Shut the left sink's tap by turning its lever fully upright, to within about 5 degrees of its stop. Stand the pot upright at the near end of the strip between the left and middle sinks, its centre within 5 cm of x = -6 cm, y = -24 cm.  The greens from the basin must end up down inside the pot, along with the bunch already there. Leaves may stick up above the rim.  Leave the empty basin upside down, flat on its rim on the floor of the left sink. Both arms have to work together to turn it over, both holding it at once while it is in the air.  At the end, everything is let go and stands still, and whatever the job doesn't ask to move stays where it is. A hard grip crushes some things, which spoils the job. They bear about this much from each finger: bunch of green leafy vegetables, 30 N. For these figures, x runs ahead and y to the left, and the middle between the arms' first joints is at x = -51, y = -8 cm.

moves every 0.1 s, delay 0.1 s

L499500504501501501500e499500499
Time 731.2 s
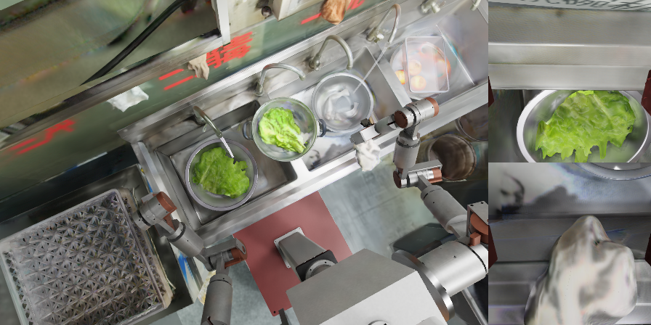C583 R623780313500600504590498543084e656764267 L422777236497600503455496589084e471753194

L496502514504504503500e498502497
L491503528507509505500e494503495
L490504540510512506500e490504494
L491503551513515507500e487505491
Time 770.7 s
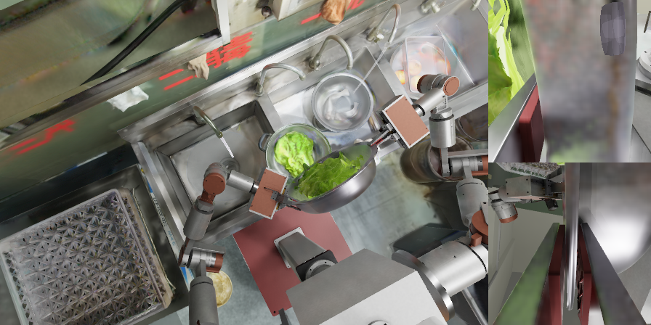C583 R601716291422514439562518424005e692751277 L547731242591519463462504408016e450744199

R494501510493499495496 L497497507492499495490
R494501511493499495496 L497496507493499495490
R494501510494499495496 L497497507493499496490
R494501510494499495496 L496497508494499496490
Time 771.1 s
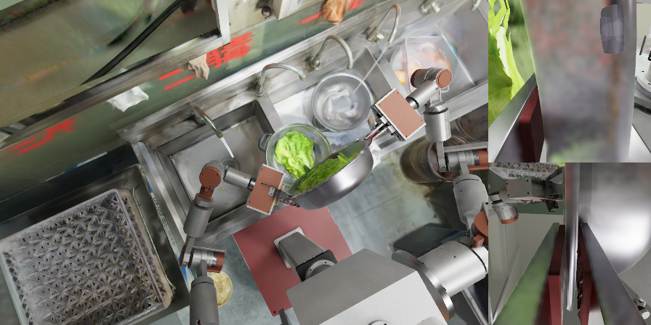C583 R598717296423513437564505423005e687749282 L546730244593508463463496407016e450744198

R494502510494499496496 L496497508494499496490e496496502
R494503509495499496496 L496498508494499496490e495495502
R493503509495499496496 L495499508495499497490
R493503510495499496496 L495499508495500497490
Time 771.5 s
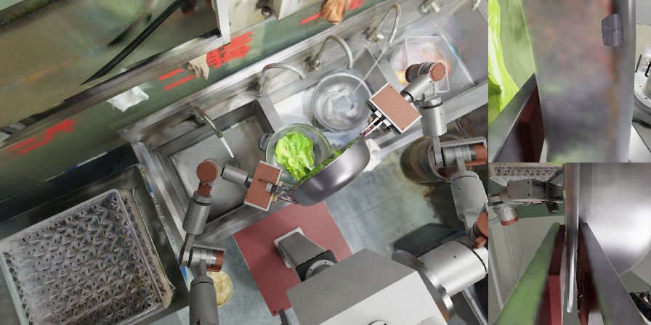C583 R596718300424512436564494424005e683747285 L544728247593500463464490407016e450743199

R494503510495499496496 L495498509494500497490
R494504509495499496496 L495498509494499497490
R493504509495499496496 L494499508494499497490
R493504509495499496496 L494499508495499497490
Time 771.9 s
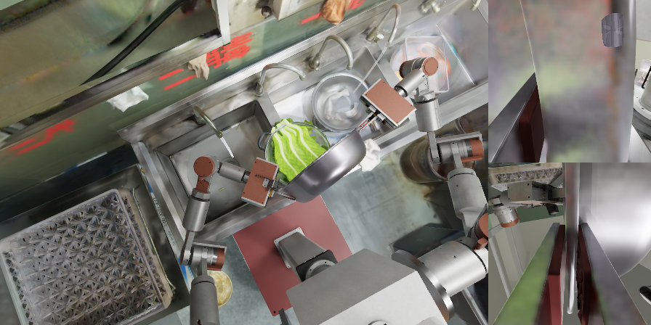C583 R593719305426511434564485425005e679746289 L542728251593492464464483408016e451743200

R493504509495499497496 L495499509495499497490e497494504
R493505509495499497496 L494500509495500497490e496493505
R493505509495499496496 L494499509495500497490
R494504508495499496496 L495499509495499497490
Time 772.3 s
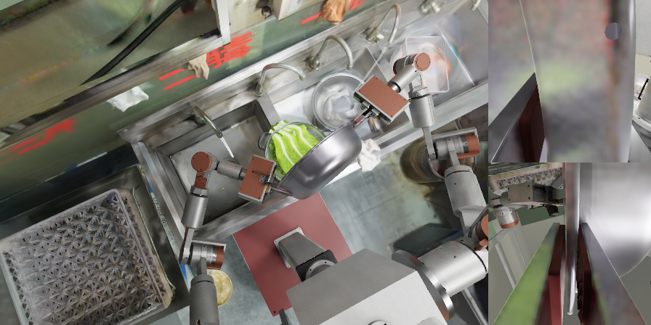C583 R590721309427510433564476427005e675744291 L539727254593485466463477410016e451741201

R497502505497499498496 L497500505497499498490
R497503504498499498496 L497500504497499498490
R496504505497499497496 L496500506497499498490
R496503505497499498496 L497500506497500498490e497493505
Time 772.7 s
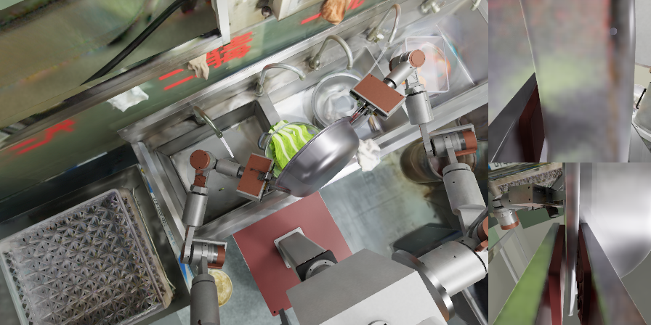C583 R588723312428509432563470429005e672742294 L538727256592480467463473411016e451741202

R496503505497499498496 L497500506497500498490e496492505
R497503504498499498496 L497500505
R497503504498500498496 L497500505498499499490
R497502503498500498496 L497500505498499499490
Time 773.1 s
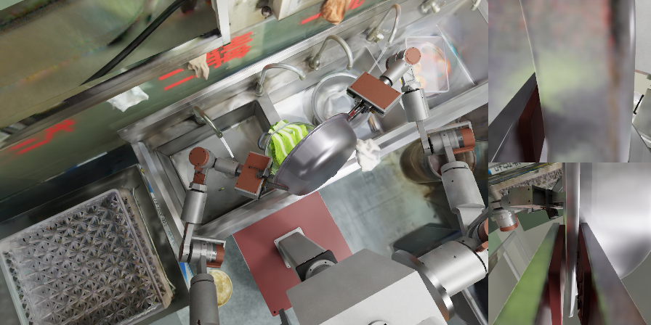C583 R586724314428509431563465431005e669741295 L537727258592477468462470412016e451739204

R497502503498499498496 L497501504498500499490
R498502503 L498501504498500498490
R498502502498499499497 L498500504
R498502502e491500500 L498500503499499499490e495496502
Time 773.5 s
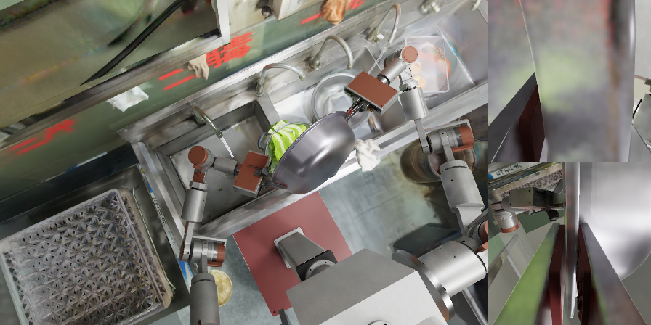C583 R585726316429509430562461432005e667740296 L536727260592474469462468413016e452738204

R499501502499499499497 L499500503e495496501
R498501501 L498500503499500499490
R499501501499500499496 L499500502
R499501501 L499500502499499500490
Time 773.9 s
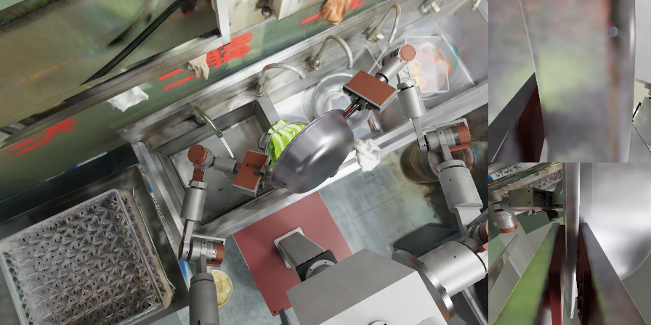C583 R584726317429508430562460433005e664739297 L535727261591472470462467414016e451737205

R499501501 L499500502
R499501501499499499497 L498501502499500499490
R499501501 L499501502
R499501501499499499497 L499500502e496495502
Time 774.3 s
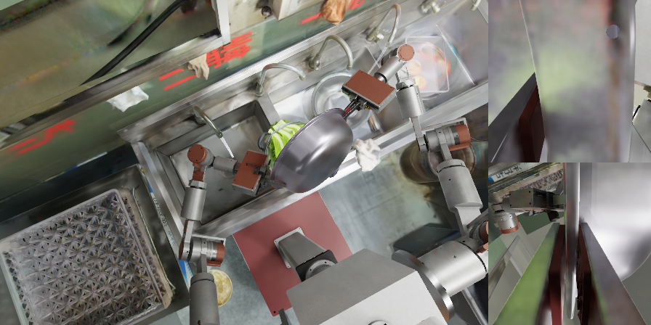C583 R584727318429508430562458433005e664739297 L534727262591471471462466414016e451736206

L499500502499499500490e495495502
R499501500 L499500502
R499501501499500499496e493501499 L499500502499500499490
R499501501e492501499 L498501503
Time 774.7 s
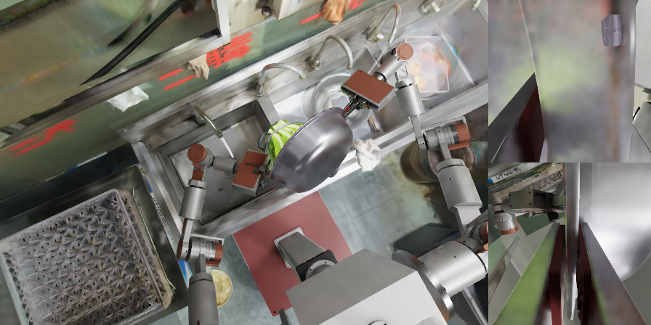C583 R584727318430508429561457434005e662738298 L534727262591470471461465415016e450735206

R499501501499500500497 L499500502
R499501501498499500497 L499500502499499499490
hold
hold
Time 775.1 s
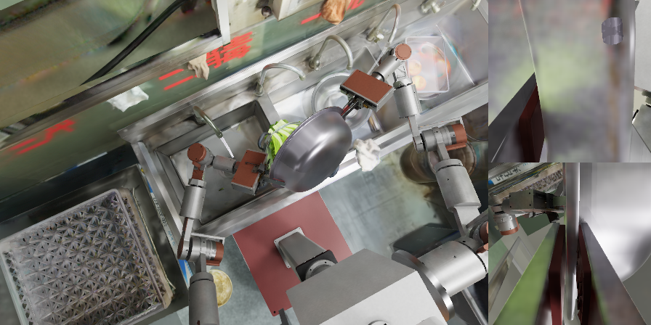C583 R583728319430507429561455435005e660738298 L534727263591469472461463415016e451735207

Le497496502
Le497496502
hold
hold
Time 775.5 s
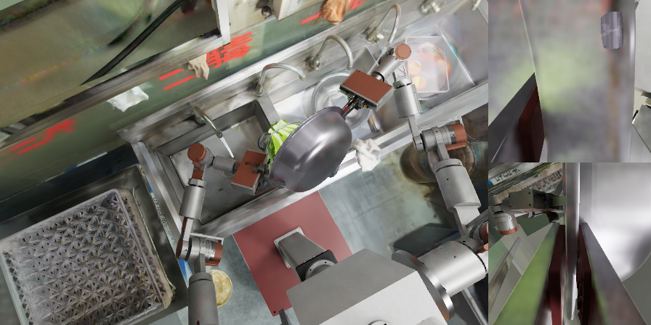C583 R583728319430507429561454435005e660738298 L534727263591469472461463416016e450734207

hold
R501502496 L499495499499500503490
R501504493501499500497 L499490497498501505490
R501505492501498500496 L498489497497501505490
R501504492 L498489497497501505490
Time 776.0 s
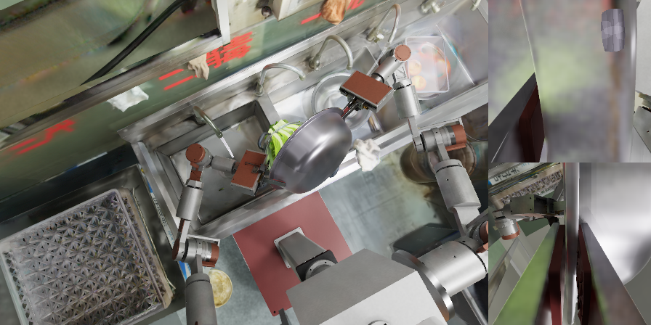C583 R583728317431508428562456435005e660739297 L534724262592472471462460417016e446733206

R501505491500498500497 L498488497497502505490
R501505491 L498488497497501506490
R501505491501498501497 L499488497497501506490
R501506491 L499489497497502505490
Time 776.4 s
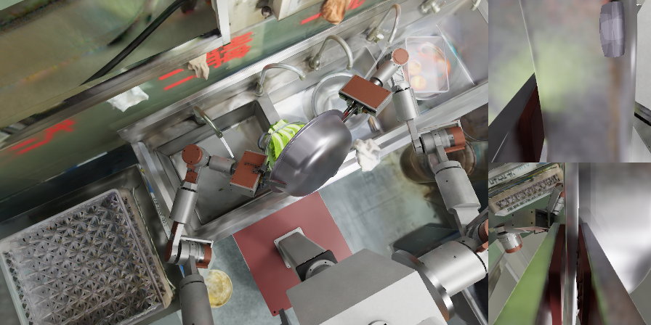C583 R583730314432508427564457436005e661741295 L533719260593478471464452420016e441730205

R500506491500498500497 L499489497497502505490
R500506490 L499488497497501506490
R500505490500498500497 L499488497497501506490
R500506490 L499488497497501506490
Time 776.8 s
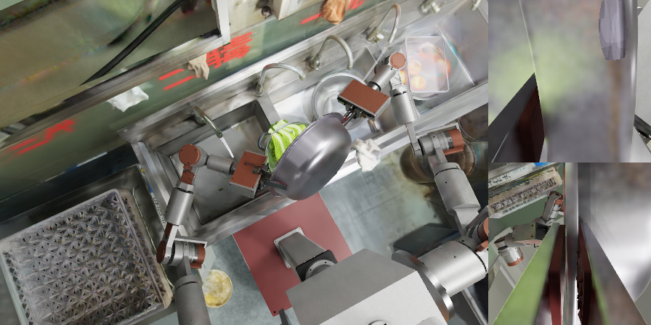C583 R583733310434508425566459437005e661744293 L533713259594485469466445424016e437726206

R499506489500498500497 L500488497497502506490
R499506489 L500489497497502506490
R499506489501499500496 L500489497497501506490
R498506489 L500488498497501506490
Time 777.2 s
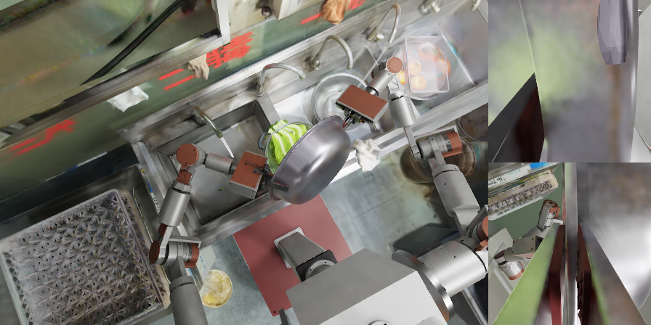C583 R583735306435508424568460438005e662746291 L533708257594491467469437429016e433720207

R498506489500498500497e495508492 L500488498497502506490e499491504
R498506488e495508492 L501489498497502506490e501493504
R497506487500498501497 L502489497497502506490
R497505488 L502489498497501506490
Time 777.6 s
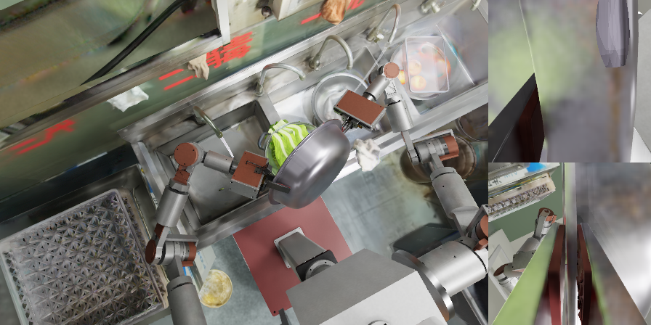C583 R582737301437508423570462439005e661749288 L533703256593498465473430434016e432715209

R497505488501499500496 L502489498497501506490
R497506488 L501489498497502506490e504493505
R496505487500499500496 L502489498497502507490e506495506
R496505487500499501497 L503491498497501506490
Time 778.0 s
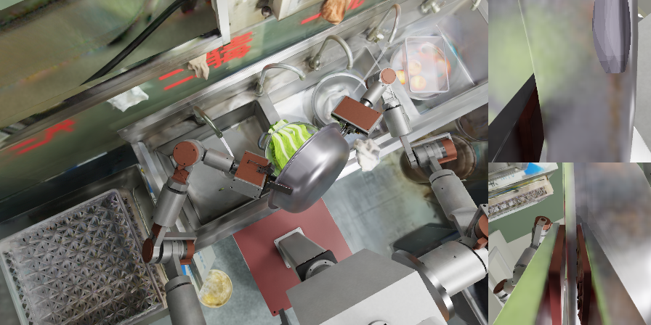C583 R580740296438509422571464439005e662752285 L534697255592504462479424439017e432709211

R496505488501499500496 L502491498497501506490
R496505488501499500496 L502491499498502506490
R496504488 L503491499498502506490e508493507
R496504488500499500496 L503492499497501505490e509497506
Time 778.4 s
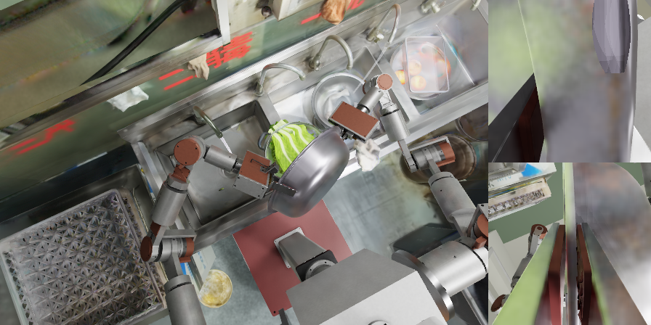C583 R578742291438509422572466439005e662755282 L535693254591511459484419444017e433704213

R495504488 L503492499497501505490
R495504488500499501496 L502493499498502506490
R498503492 L501497500499501503490
R498502493 L502497500499501503490e508503503
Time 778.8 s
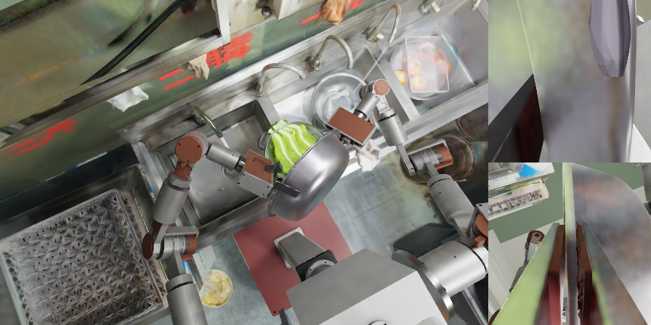C583 R577744287439509421573468440005e661757279 L536689253589515457489415449017e435701216

R496502492500499500496 L502496499499501504490e511502505
R497502492 L502496499499501503490
R497502493 L502497499499501503490
R497502493501500500496 L502497500499501503490
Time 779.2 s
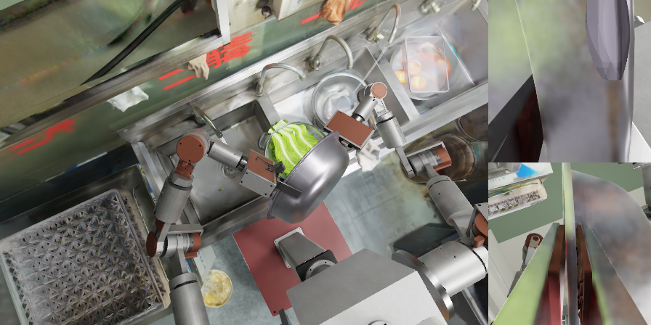C583 R575744284440509421574469440005e661758277 L536687252588518455493413451017e438700217

R497502493 L501497500499501503490e508500504
R498501494 L501498500499500503490e508504503
R498501495 L502499500
R498501495 L501499500500501502490
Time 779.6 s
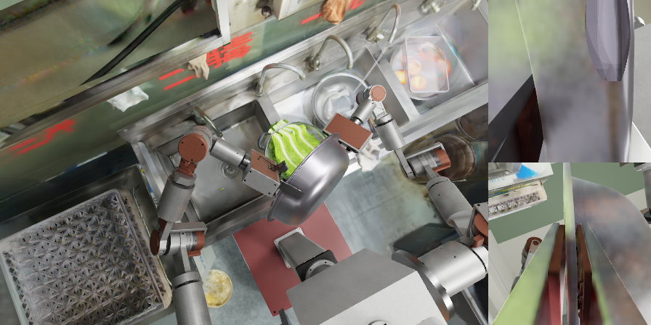C583 R574745281439510421574470440005e661760276 L537686252586520454496411454017e441699219

R498501495 L501499500
R498501496500499500496 L501499500500500502490
R499501496 L501499500500500502490e507503502
R499500496 L501499500500501501490e509505503
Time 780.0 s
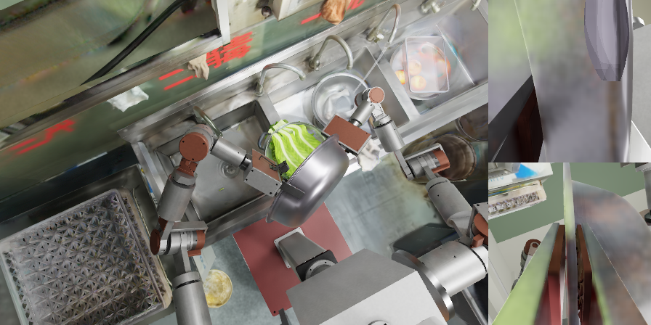C583 R573746280440510421574471440005e661760275 L537684252585522453498411455017e441698219

R499501497
R499501497 L500501501500500501490
R499500497 L500500501
R499500498 L500500501500500501490
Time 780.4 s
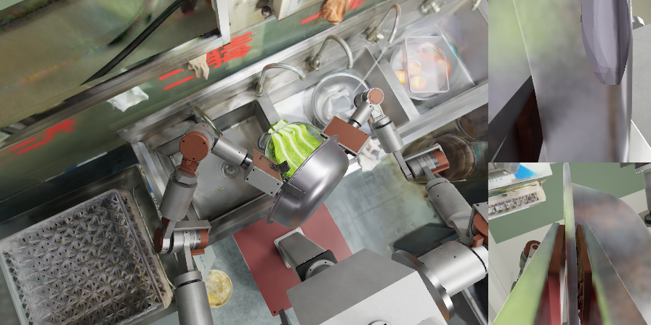C583 R572746279440510421574471440005e661761274 L538684252585522452499410456017e443698220

R499500497 L501501500
R499500497 L501500500500500501490e507504502
R499501497500500500496 Le508503502
R499501497 L500501501500501501490
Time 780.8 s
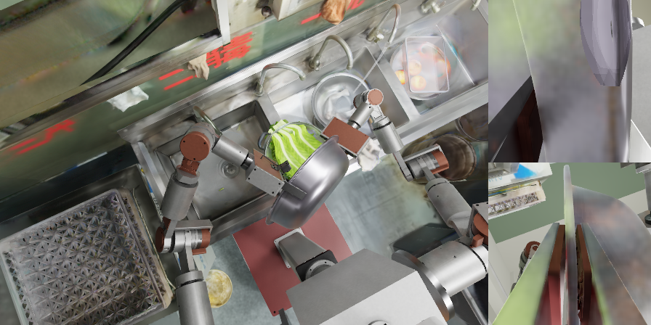C583 R572746278440510421574471440005e661761274 L538683251584523452500410457017e444698221

R499500497 L500501501
R500500497 L501500500501500501490
R500500498 L501500500500500502490
R499500498
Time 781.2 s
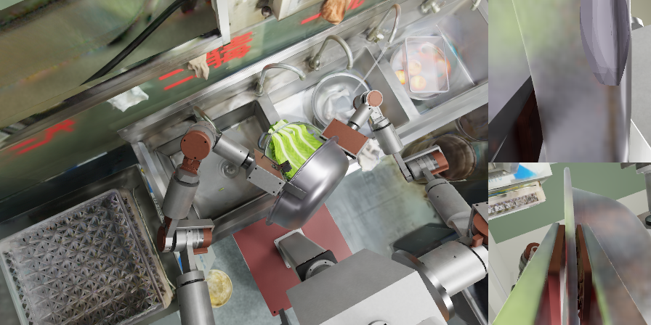C583 R572746277440510421574471440005e661761273 L538682251584523451501409458017e446698221

R499500498 Le505503501
Le505504501
hold
hold
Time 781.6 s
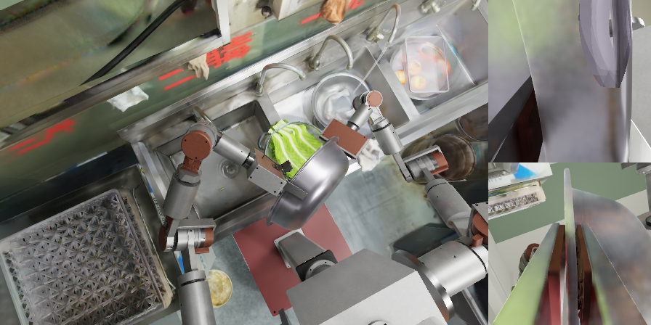C583 R571746277440510421574471440005e660761273 L538682251583524451502409458017e447698222

hold
R500500499500500500540
R500500499500500500540
R501500499500499500524
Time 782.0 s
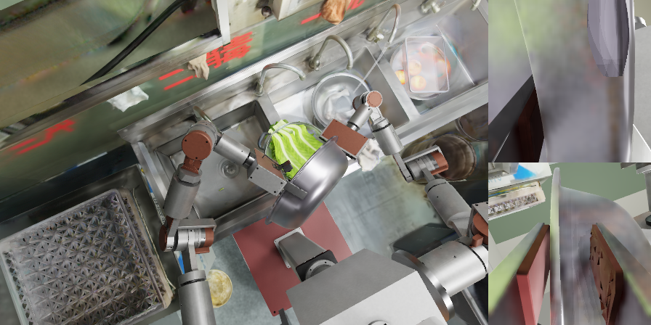C583 R571746276440510421574471440032e660762273 L539683252583525451502410457017e447698222

hold
hold
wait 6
R507500516501501500500e497496505
R527498546e490487518
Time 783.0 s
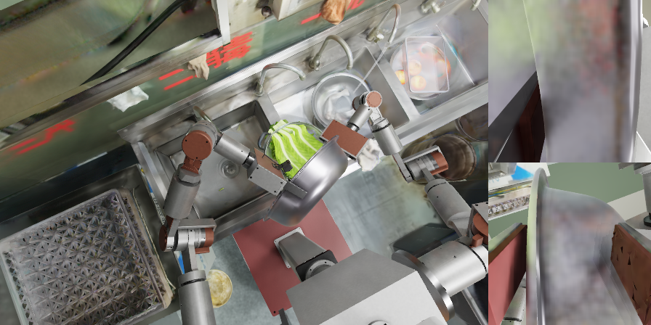C583 R572747277440510420575471440045e660761274 L539683252583525451502410457016e447698222

R543492560e485479527
R536490543499500500500e489482522
R516494517e495491510
R503498503
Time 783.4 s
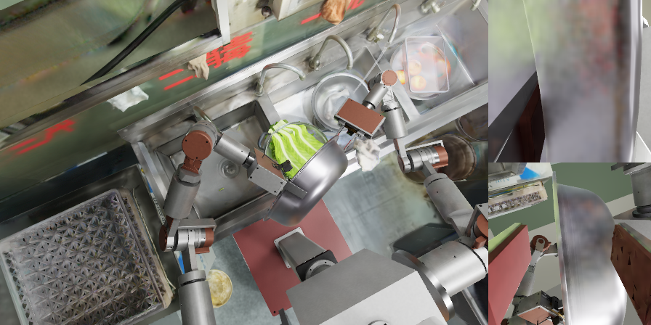C583 R586744296440510421574471440045e656755281 L539683252583525451502410457016e447698221

hold
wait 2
L488499513498494500490e492501496
L454497544494479500490e473507486
L410497572489464499490e453512473
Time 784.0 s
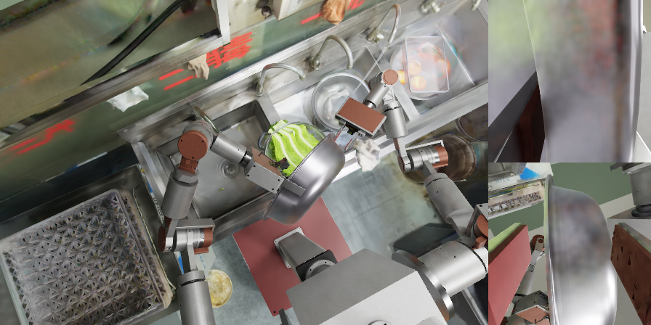C583 R586744296440510421574470440045e655754282 L534682257587524458506409460016e443699219

L380498578487457497490e446514464
L379499561488461496490e451511464
L413499535492474496490e468507474
L464500512497490499490e487503489
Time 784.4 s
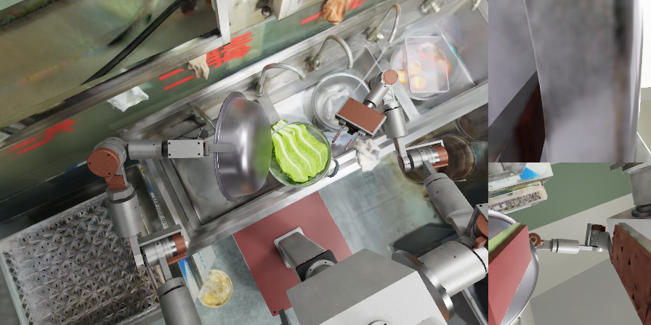C583 R586744296440510421574470440045e655754282 L488682284598517507517403484016e425703207

L494500502
hold
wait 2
L503518501500499503490e501508498
L510564501499499511490e504525494
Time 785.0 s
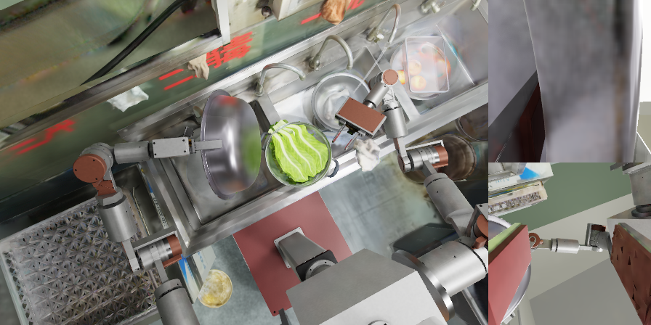C583 R586744296440510421574470440045e655754282 L483683286598517512519403486016e423706205

L517613496499501521490e508542489
L520641487499504526490e512553483
L521639477501506525490e514555479
L519613473502507520490e514548479
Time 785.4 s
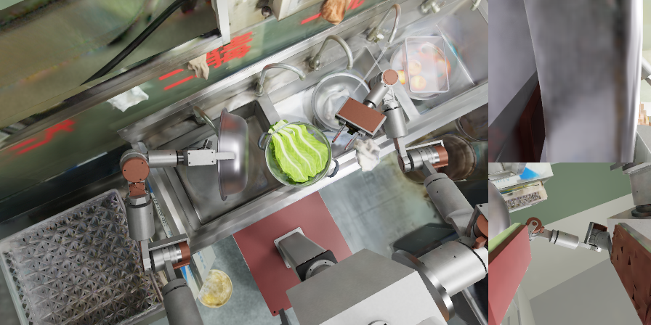C583 R586744296440510421574470440045e655754282 L490731283588547509548413484016e426721200

L512570479501505513490e510530485
L504526491500502505490e504512494
L501505498
hold
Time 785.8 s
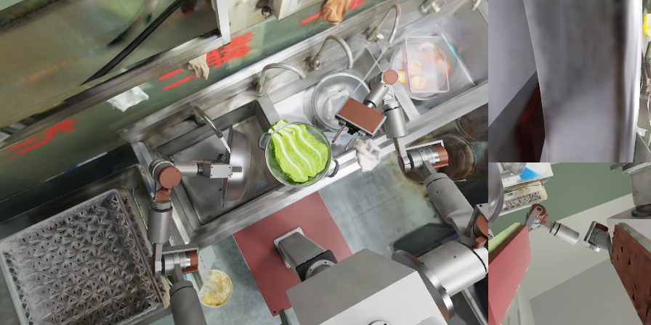C583 R586744296440510421574470440045e655754282 L494756276580560505560422481016e430733195

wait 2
L501501503500498498490e503505498
L502502512500493494490e512515495
L501504522499486489490e523527492
L498510526497481485490e533536487
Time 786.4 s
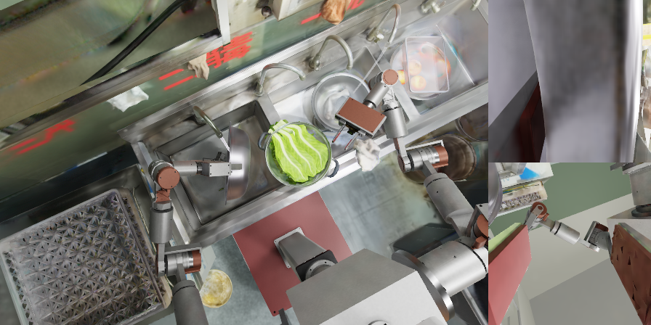C583 R586744296440510421574470440045e655754282 L495756280583555511556419485016e433737193

L493518526495478483490e539539483
L489526521493477483490e541538480
L487530514492478485490e539533479
L487529508493483488490e533525482
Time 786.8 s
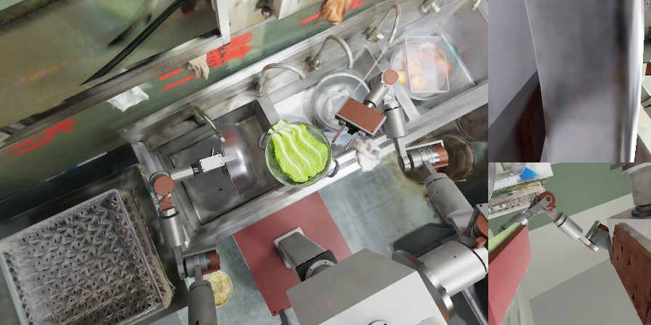C583 R586744296440510421574470440045e655754282 L491764290586536536536407507016e448752187

L492521503495490492490e521514489
L498508500498496497490e508506495
hold
hold
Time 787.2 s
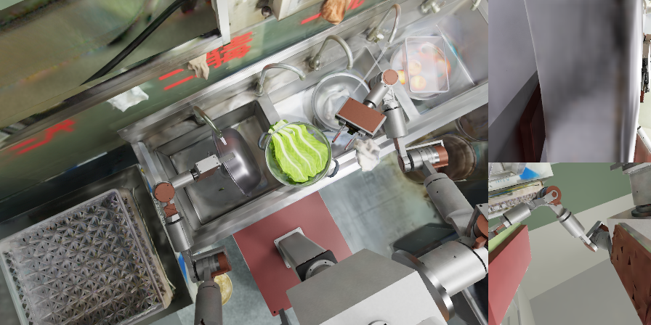C583 R586744296440510421574470440045e655754282 L488771291584531545526405516016e456758183

hold
hold
L500500501500500500515
L500500500500500500515
L500500500500500500506
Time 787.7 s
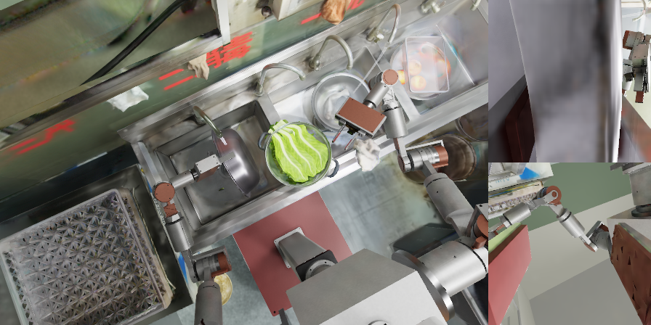C583 R586744296440510421574470440045e655754282 L488771291584530545526405516027e456758183

hold
hold
hold
hold
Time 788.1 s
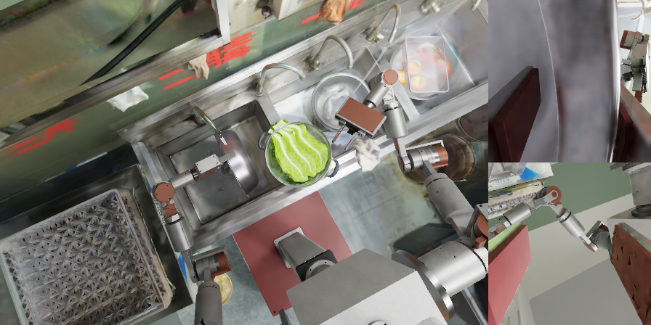C583 R586744296440510421574470440045e655754282 L488770291584530546526405516030e456758183

hold
L497500497497501507500
L494501495494503513500
L497500497497502509500
L495499498497501509500
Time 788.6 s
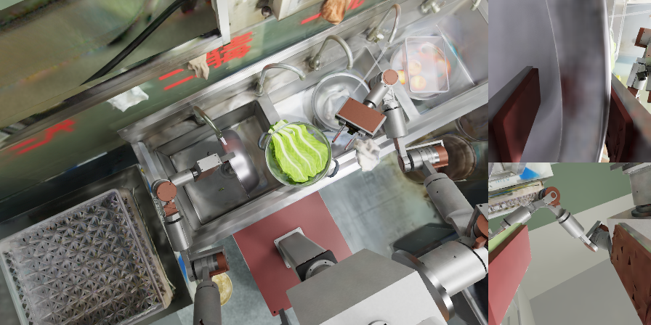C583 R586744296440510421574470440045e655754282 L487770291581540542535409519030e454756184

L494500496495502512500e484491505
L494500497496502509500e485492504
L494499498496500508500
L495499498495500510500
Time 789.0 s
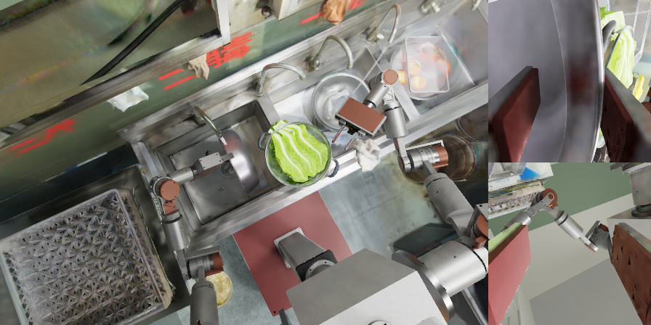C583 R586744296440510421574470440045e655754282 L485770290575554538548416524030e449753186

L495499497495500511500
L496499499497500506500
L497499499497500506500
L496499498496500510500
